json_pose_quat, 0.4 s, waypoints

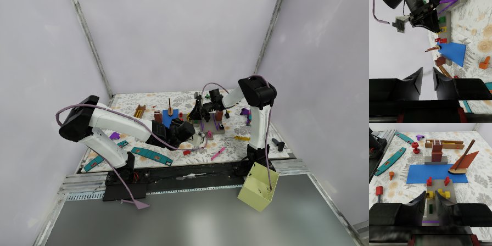R 338 -24 81, 2 97 -26, 100 -2 0, 25. L 178 57 182, 88 -32 -34, -29 20 -94, 30. Camera -381 67 707, 73 -6 -69, -8 -100 0
{"right": {"position": [0.338, -0.024, 0.081], "rotation": [0.425, -0.565, -0.556, -0.436], "gripper": 0.025}, "left": {"position": [0.178, 0.057, 0.182], "rotation": [0.349, -0.439, 0.692, -0.454], "gripper": 0.030}}

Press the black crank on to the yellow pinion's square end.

{"right": {"position": [0.339, -0.022, 0.083], "rotation": [0.427, -0.564, -0.555, -0.438], "gripper": 0.026}, "left": {"rotation": [0.348, -0.439, 0.693, -0.454], "gripper": 0.031}}
